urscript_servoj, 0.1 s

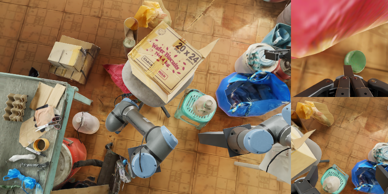R joints -73 -53 -111 -77 82 15, 371 -346 1246, 49 0 -87, -1 -100 0, 87. L joints -54 -226 -44 -3 59 41, 463 282 54, 26 -45 -86, -15 -89 42, 0. Camera 148 244 2105, 16 -3 -99, -20 -98 0
servoj([-1.2702, -0.9285, -1.9453, -1.3404, 1.4251, 0.2589]) # right
rq_move(1) # right
servoj([-0.9355, -3.9517, -0.7748, -0.0463, 1.0341, 0.7239]) # left
rq_move(255) # left

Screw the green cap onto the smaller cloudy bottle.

servoj([-0.9373, -3.9597, -0.7649, -0.0491, 1.0228, 0.6989]) # left
